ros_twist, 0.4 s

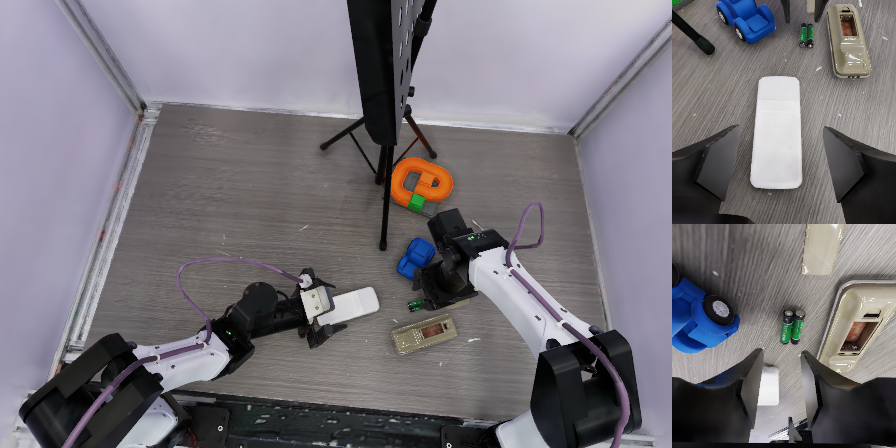R 277 -166 45, 0 0 -100, -93 -37 0, 36. L 237 13 67, 35 -89 -30, -93 -36 0, 78. Camera 61 6 892, 40 2 -92, 7 -100 1

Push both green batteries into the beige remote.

right_twist: {linear: {x: -0.014, y: -0.004, z: -0.026}, angular: {x: 0.00, y: 0.01, z: -0.12}}
right_gripper: {position: 0.036}
left_twist: {linear: {x: -0.034, y: -0.114, z: 0.006}, angular: {x: -0.04, y: -0.03, z: -0.01}}
left_gripper: {position: 0.080}
